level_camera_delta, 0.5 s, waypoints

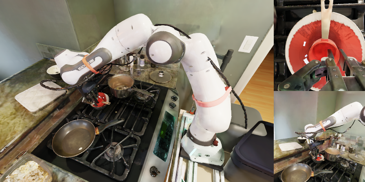R -251 607 583, 33 94 -4, -38 9 -92, 17. Camera 699, 0 66 76, 100 0 0

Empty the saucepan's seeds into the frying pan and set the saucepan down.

R500416506506499508499
